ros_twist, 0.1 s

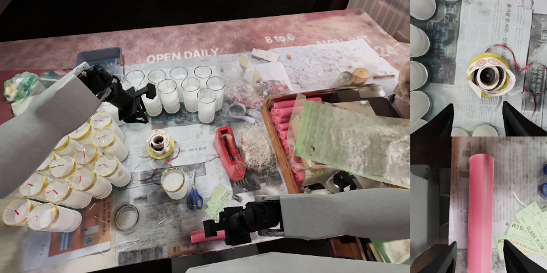R 204 -19 80, -5 40 -92, 100 0 -5, 47. L 604 194 210, 3 -37 -93, -100 -9 0, 48. Base. Head -10 62. Camera 172 48 802, 47 -8 -88, -16 -99 0

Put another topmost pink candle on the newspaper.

right_twist: {linear: {x: 0.100, y: -0.057, z: 0.120}, angular: {x: 0.12, y: 0.06, z: 0.19}}
right_gripper: {position: 0.047}
left_twist: {linear: {x: 0.000, y: 0.000, z: 0.000}, angular: {x: 0.00, y: 0.00, z: 0.00}}
left_gripper: {position: 0.050}
cmd_vel: {linear: {x: 0.000, y: 0.000}, angular: {z: 0.00}}
head: {pan: 0.00, tilt: 0.00}
